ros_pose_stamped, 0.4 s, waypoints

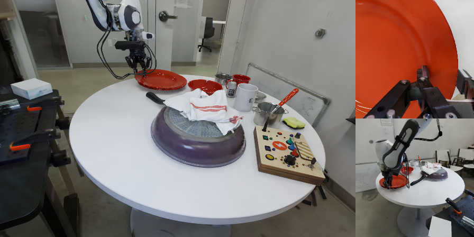R 564 340 41, 8 -6 -99, -78 62 -10, 39. Camera 315 -607 365, 39 76 -52, 90 -42 7
pose: {position: {x: 0.5641, y: 0.3405, z: 0.0408}, orientation: {x: -0.434, y: 0.900, z: -0.044, w: 0.025}}
gripper: {position: 0.0390}

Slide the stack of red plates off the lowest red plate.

pose: {position: {x: 0.5460, y: 0.3514, z: 0.0517}, orientation: {x: -0.438, y: 0.898, z: -0.042, w: 0.019}}
gripper: {position: 0.0064}
